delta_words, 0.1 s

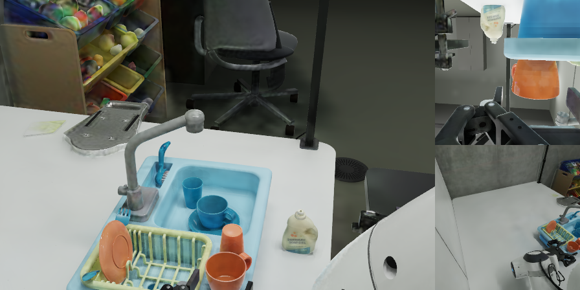R 7 498 469, 31 9 95, -95 1 31, 73. Camera 640, 0 51 86, 100 0 0

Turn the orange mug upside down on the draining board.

R left 1 down 9 away 16 tipnear 1 ccw 1 tipleft 1 open 1
